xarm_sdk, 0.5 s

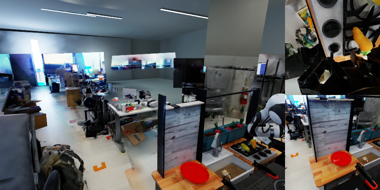R 525 -606 190, 11 -44 -89, 98 -9 17, 53. Camera 12 705 841, 89 -38 -23, -39 -92 0
arm.set_servo_cartesian([524.5, -606.4, 190.4, 169.3, 24.9, 80.2])
arm.set_gripper_position(511)

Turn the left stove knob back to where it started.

arm.set_servo_cartesian([531.3, -557.9, 207.3, 180.3, 18.3, 129.9])
arm.set_gripper_position(504)
